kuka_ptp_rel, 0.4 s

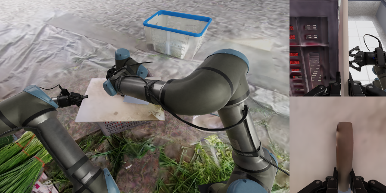R joints -49 -128 -76 -59 95 -32, 644 106 282, 5 17 -98, 95 -30 0, 22. L joints -53 -152 -59 -148 35 88, 663 359 265, 7 -100 0, 0 0 100, 14. Camera 15 7 966, 64 -5 -76, -13 -99 -4

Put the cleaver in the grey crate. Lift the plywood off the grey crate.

R: PTP_REL {A1 0.09, A2 2.91, A3 4.53, A4 -7.43, A5 -0.13, A6 0.63}
R: GRIP(0.0)
L: PTP_REL {A1 0.00, A2 0.15, A3 -0.02, A4 -0.07, A5 0.00, A6 0.01}
L: GRIP(0.3)
